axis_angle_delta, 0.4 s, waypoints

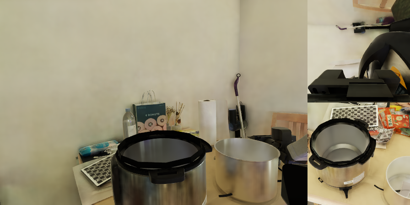R 579 -424 94, 76 -64 -11, -8 7 -99, 26. Camera 173 459 434, 81 -57 -13, -58 -81 -6

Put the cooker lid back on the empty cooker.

position: 0.2 -0.1 0.0; rotation: -0.41 -0.91 0.03 0.9; gripper: 2.6
